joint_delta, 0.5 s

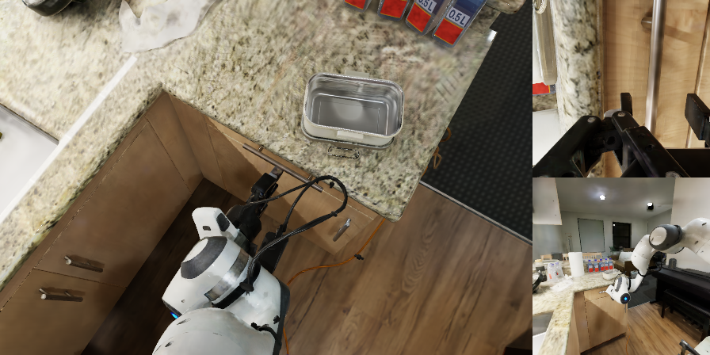R joints 5 52 14 -99 -156 133 69, 764 185 -72, 94 -3 -33, -33 1 -94, 45. Camera 507 61 794, 27 16 -95, 50 -87 0

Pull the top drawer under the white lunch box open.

R517546478583516542485499
